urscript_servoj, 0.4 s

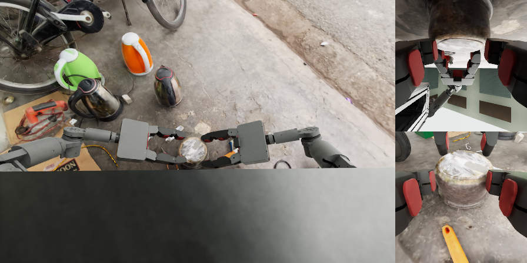R joints 124 -82 -69 -11 50 80 -136, 425 -44 81, 0 87 -49, 100 0 -1, 106. L joints -106 -77 135 -29 61 -61 136, 437 68 99, 1 -89 -46, 100 0 2, 106. Torso joints 38. Base. Camera 139 1 955, 41 -1 -91, -1 -100 0
servoj([2.1587, -1.4318, -1.2058, -0.1840, 0.8810, 1.4033, -2.3798]) # right
rq_move(0) # right
servoj([-1.8495, -1.3370, 2.3618, -0.5088, 1.0731, -1.0612, 2.3780]) # left
rq_move(1) # left
set_torso([0.038])
set_base([0.000, 0.000, 0.0000])

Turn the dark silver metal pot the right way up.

servoj([2.1782, -1.4060, -1.2059, -0.1427, 0.8787, 1.4061, -2.4050]) # right
servoj([-1.8498, -1.3088, 2.3486, -0.4740, 1.0616, -1.1116, 2.4086]) # left
set_base([0.000, 0.000, -0.0002])
